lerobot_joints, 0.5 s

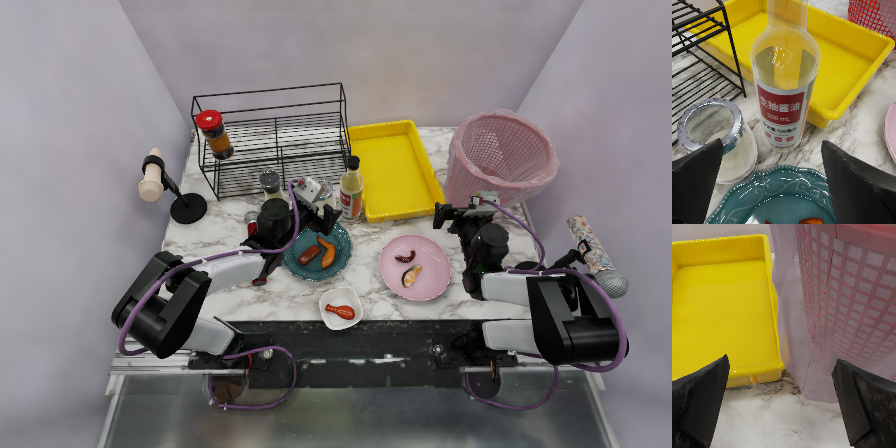R joints 3 78 11 65 2 0, 358 -285 128, 100 3 -3, 3 -100 -1, 88. L joints -31 84 31 45 10 0, 350 64 151, 75 -65 -13, -65 -76 2, 79. Camera -113 44 852, 49 -1 -87, -1 -100 0
{"right_j1.pos": 3.5, "right_j2.pos": 77.5, "right_j3.pos": 10.9, "right_j4.pos": 65.3, "right_j5.pos": 2.1, "right_j6.pos": 0.1, "right_grip.pos": 100, "left_j1.pos": -31.1, "left_j2.pos": 83.9, "left_j3.pos": 31.2, "left_j4.pos": 45.2, "left_j5.pos": 9.6, "left_j6.pos": -0.1, "left_grip.pos": 90}

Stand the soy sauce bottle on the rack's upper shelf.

{"right_j1.pos": 3.5, "right_j2.pos": 77.5, "right_j3.pos": 10.9, "right_j4.pos": 65.3, "right_j5.pos": 2.1, "right_j6.pos": 0.1, "right_grip.pos": 100, "left_j1.pos": -31.5, "left_j2.pos": 84.9, "left_j3.pos": 31.4, "left_j4.pos": 46.4, "left_j5.pos": 11.1, "left_j6.pos": 0.7, "left_grip.pos": 89}
